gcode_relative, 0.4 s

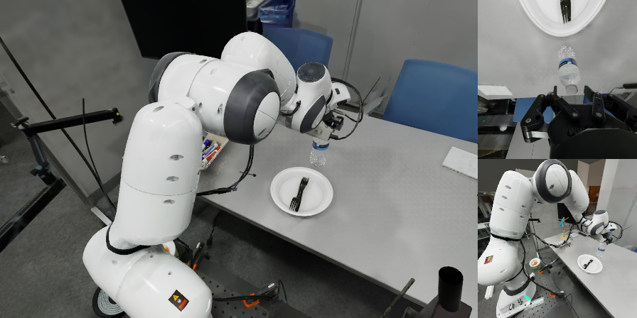R 754 -89 195, 49 -5 -87, 11 99 0, 70. Camera -69 -267 866, 58 40 -71, 50 -86 -8

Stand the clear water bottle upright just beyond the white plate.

G91 G1 X-24.9 Y3.1 Z43.6 A0.0 B0.0 C0.0 S69.8
